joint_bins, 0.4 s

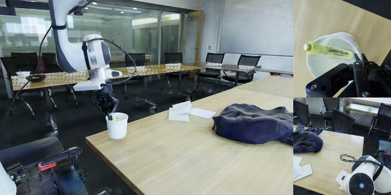R joints 26 29 9 -131 -34 154 39, 419 279 96, 7 -17 -98, -40 90 -18, 7. Camera 99 -389 413, 59 75 -29, 79 -62 1

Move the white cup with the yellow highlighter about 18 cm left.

130 134 126 131 126 130 131 1
